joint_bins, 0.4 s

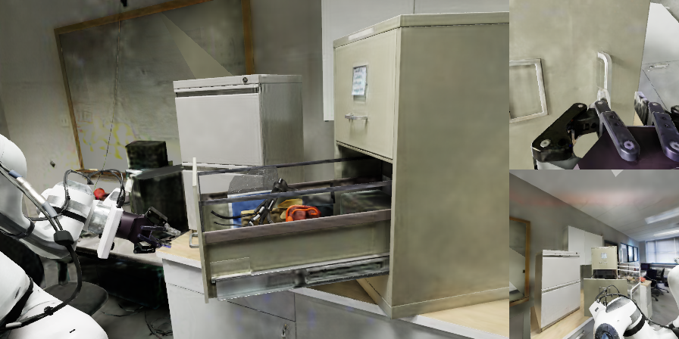R joints 2 -29 43 -152 -55 119 31, 406 127 233, 63 -65 -44, -29 32 -90, 39. Camera -198 -579 634, 80 55 -23, 55 -83 -6

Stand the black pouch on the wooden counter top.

128 128 128 128 128 128 128 114
